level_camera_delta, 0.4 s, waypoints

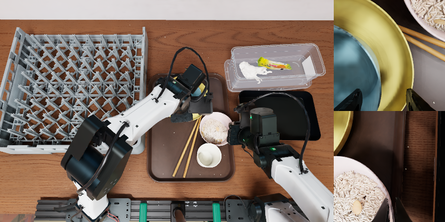R 224 747 208, -21 81 55, 98 20 9, 5. L 57 733 257, 19 97 13, 4 13 -99, 42. Camera 793, 0 94 33, 100 0 0

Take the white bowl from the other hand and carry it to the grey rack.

R499479508503500502495 L467409497497471503501
